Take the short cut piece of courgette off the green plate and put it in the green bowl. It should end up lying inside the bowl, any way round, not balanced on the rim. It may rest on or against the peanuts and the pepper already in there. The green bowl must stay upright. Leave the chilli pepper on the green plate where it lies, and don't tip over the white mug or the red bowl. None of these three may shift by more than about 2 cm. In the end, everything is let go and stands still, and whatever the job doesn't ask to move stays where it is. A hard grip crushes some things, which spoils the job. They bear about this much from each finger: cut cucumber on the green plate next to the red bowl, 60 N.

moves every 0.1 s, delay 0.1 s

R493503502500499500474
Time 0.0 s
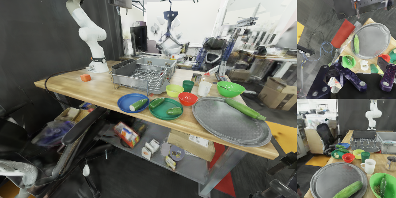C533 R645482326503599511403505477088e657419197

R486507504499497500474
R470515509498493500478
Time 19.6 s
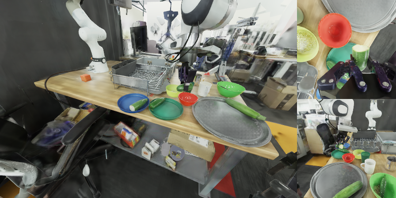C533 R553554358501597477504477403035e609427287

R583474528505521496490
R581482530507523496490
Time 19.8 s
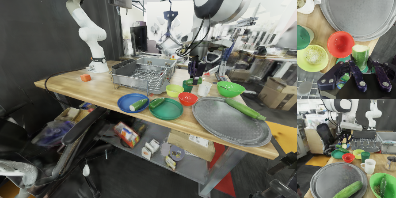C533 R566550364500598479494479403035e614424286

R579486533508524496490
R577491535509524496490
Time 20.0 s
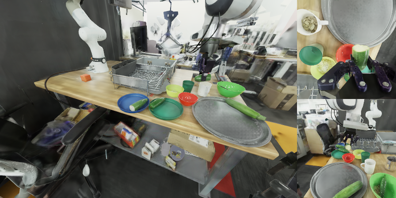C533 R578548370499598482482482403035e618422286

R576494535509524496490
R576497536508523497490
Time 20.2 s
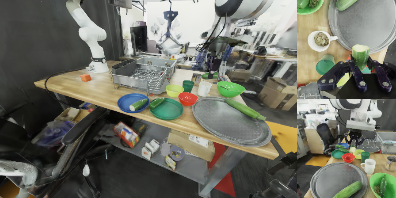C533 R590548376498599486469486406035e621422286

R576500537508523497490
R575504538508522497490
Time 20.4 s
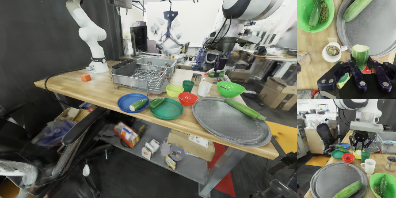C533 R602548382498599489459489410035e624422287

R573508540508521497490
R571515541507519497490
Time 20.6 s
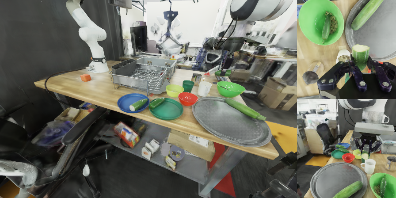C533 R614548387498600493449493414035e626422289

R569520544506518498490
R562524544505515499490
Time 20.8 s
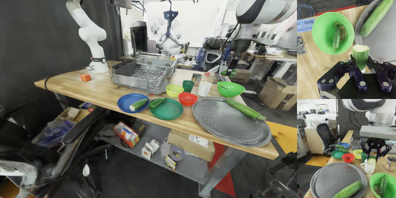C533 R625551392499600496441496419035e629424291

R557527545504511499490
R544529539503507499490
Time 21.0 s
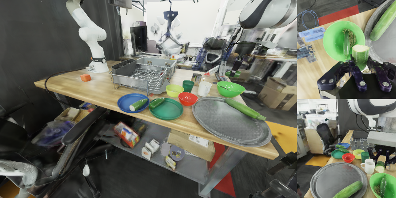C533 R635554397499600498435498424035e631427296

R534530534502502499490
R519526527
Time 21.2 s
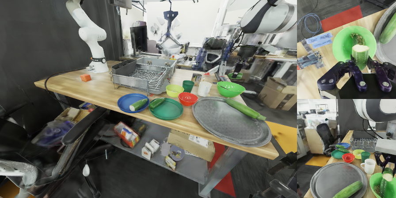C533 R641557400500600498433499426035e632430299

R508521521
R500512516
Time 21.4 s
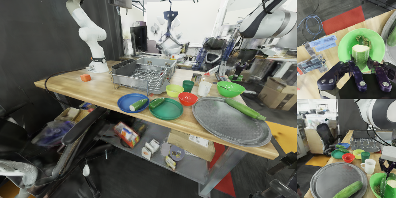C533 R645563402501600498432499426035e633434303

R497505513
R496500511
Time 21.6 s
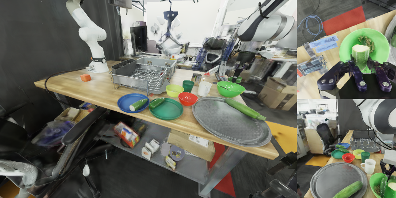C533 R645565403501600498432499426035e633435304

R497498510
R497498509
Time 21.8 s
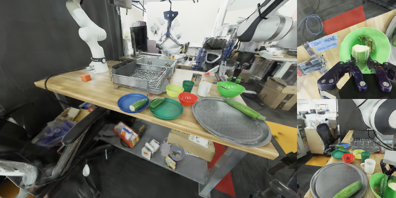C533 R645564404501600498433499426035e632436304

R498498508
R498499506
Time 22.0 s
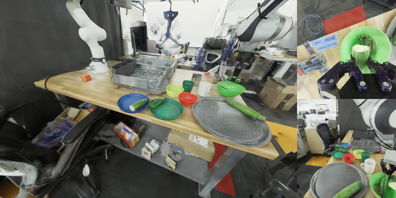C533 R645564405501600499433500426035e632436304

R499500504
R500501502
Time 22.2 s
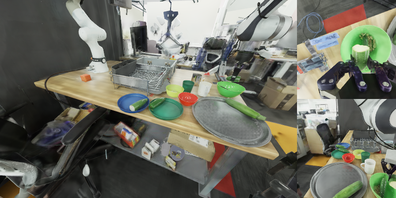C533 R644564405500600499434500425035e633436304

hold
hold
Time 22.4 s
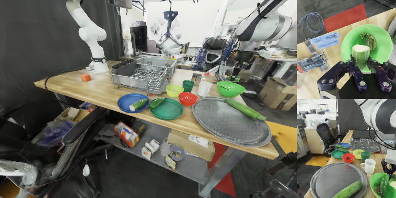C533 R644564406500600500434500425035e633436304

hold
hold
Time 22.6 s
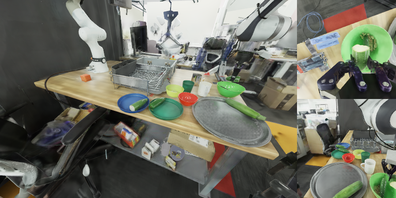C533 R645564406500600500434500425035e633436305

hold
R501503499
R502508499
R503518498
R505526497
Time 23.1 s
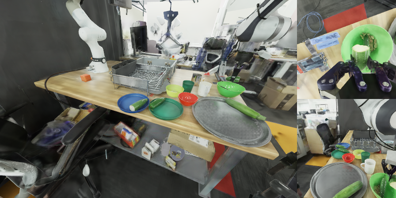C533 R645565406500600500434500425035e633437305

R504523497
R504523497
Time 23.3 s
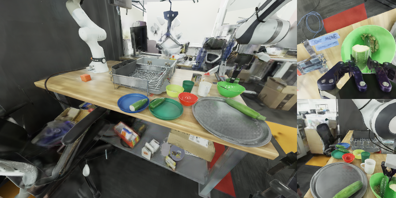C533 R645568405500600500434500425035e633438306

R502520498
R501516499
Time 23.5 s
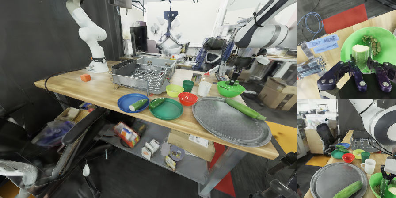C533 R646573405500600499434500425035e633440307

R501514500
R501513500
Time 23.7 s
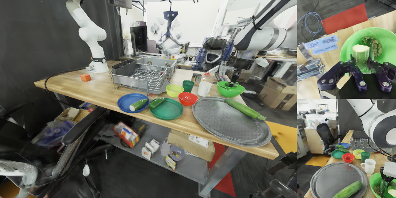C533 R646575405500600499434500425035e633441308

R501511501
R500509501
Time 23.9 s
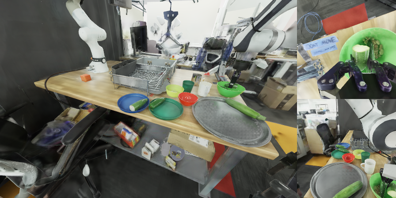C533 R646577404500600499434500425035e633442309

R500508501
R500508501
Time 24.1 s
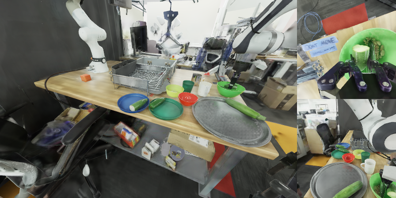C533 R646578404500600499434500425035e633443309

R500508501
R500507501
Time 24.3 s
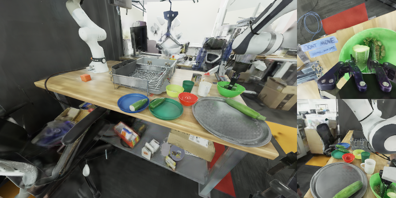C533 R646579404500600500434500425035e633444310

R500506501
R500504501
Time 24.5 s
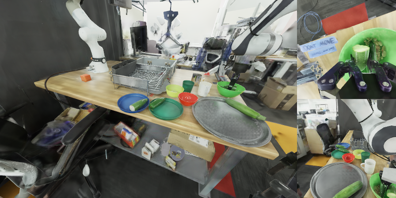C533 R646580405500600499434500425035e633444310

R500502501
hold
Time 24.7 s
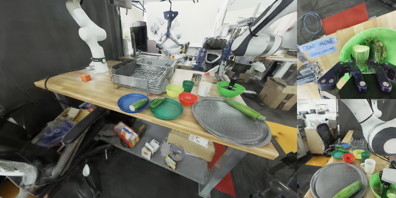C533 R646581405500600500434500425035e633444310

hold
R500500500500500500514
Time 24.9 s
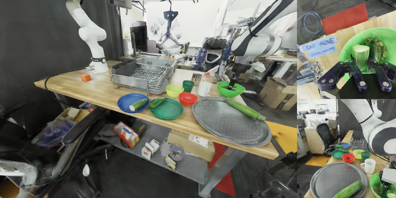C533 R646581405500600500434500425035e633445310

R500500500500500500514
R500500500500500500514
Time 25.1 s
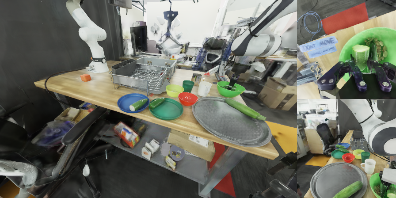C533 R646581405500600500434500425042e633445310

R500501499500500500506
hold
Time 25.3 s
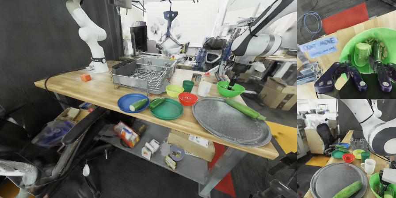C533 R646581405500600500434500425048e633445310

hold
hold
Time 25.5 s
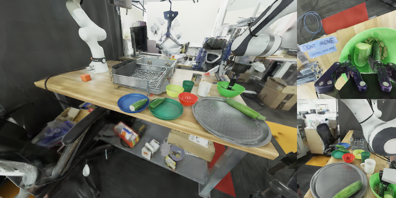C533 R646581405500600500434500425048e633444310

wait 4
R501493499
R501486499
R501468499
R501449499
R501436498
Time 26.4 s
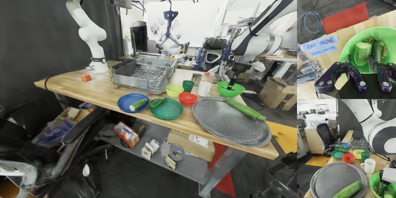C533 R646578407500600501434501425048e634443309

R501430493
R502436488497500499540
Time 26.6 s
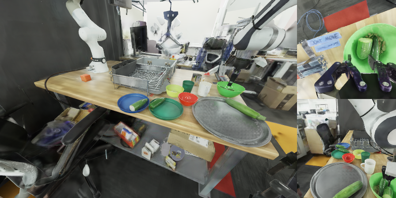C533 R646569409499600503434501425048e634439307

R502446485496500499540
R502461483496500498537
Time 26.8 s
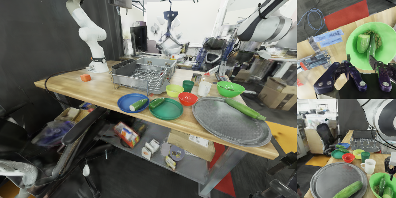C533 R646560409497600503434501425061e635435304

R503473482496501497527
R503484482496501497517
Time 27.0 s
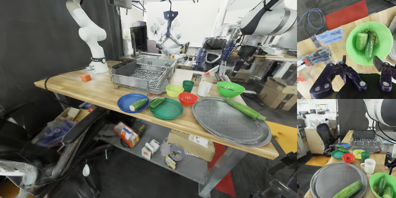C533 R646556409497600503434501425081e635433302

R503490483496501497508
R503493484496501497500
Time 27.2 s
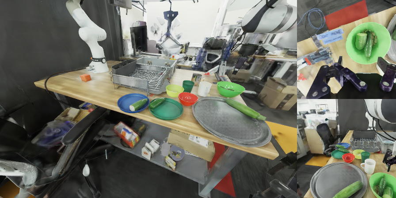C533 R646555409497600503434500425088e635433302

R503493485496501497500
R503492485496501497500
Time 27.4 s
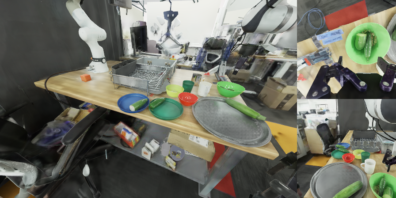C533 R646555408497600503434500425088e635433302

R502492486496501497500
R502492488497501497500
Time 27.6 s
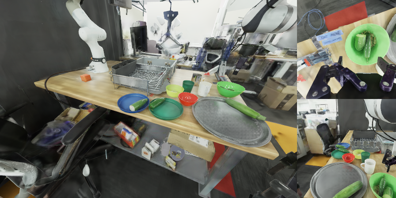C533 R646555407498600501434500425088e635432301

R500493491498501498500
R499496494
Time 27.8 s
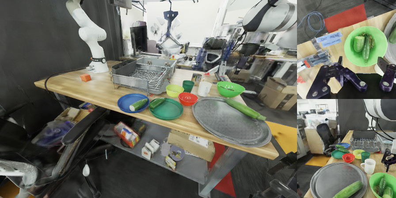C533 R646554406499600500434500425088e635431301

R500499497
hold
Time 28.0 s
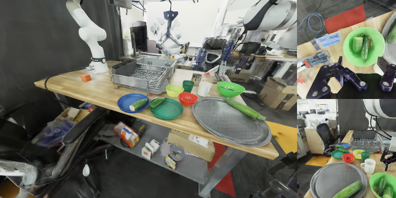C533 R646553404500600500434499425088e635430300

R501502501
R501502502
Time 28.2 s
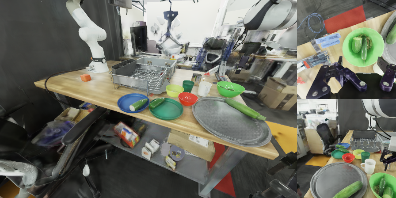C533 R646553404500600499434499425088e635430300

R500501503
R500501503
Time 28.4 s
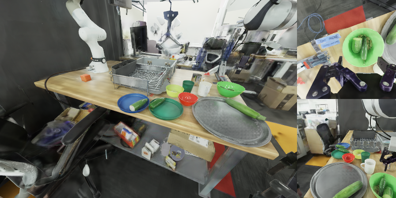C533 R646553404500600499434499425088e635430300

R500501503
R500501503
R500501503
R500501503
R500501503
R500501503
R500501503
R500501503
R500501503
R500501503
R500502502
R500502502
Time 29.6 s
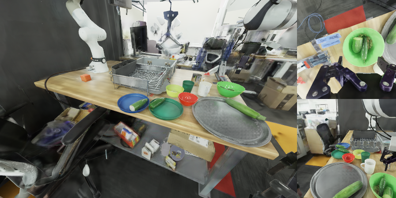C533 R646553405500600500434500425088e635430300

hold
hold
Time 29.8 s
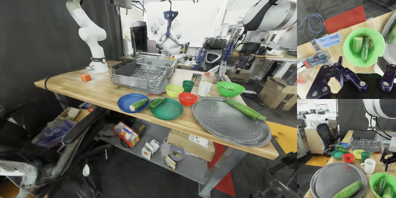C533 R646553405500600499434500425088e634431300

done
